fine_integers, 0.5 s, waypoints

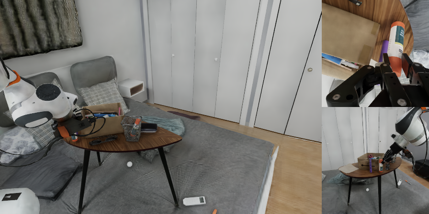R 489 269 103, 49 43 -75, -81 55 -22, 25. Camera -67 -478 567, 83 39 -41, 42 -91 -2
48884,26917,10267,-12240,20995,1756,2529

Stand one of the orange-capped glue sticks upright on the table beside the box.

49243,27226,10024,-12309,20998,1877,0
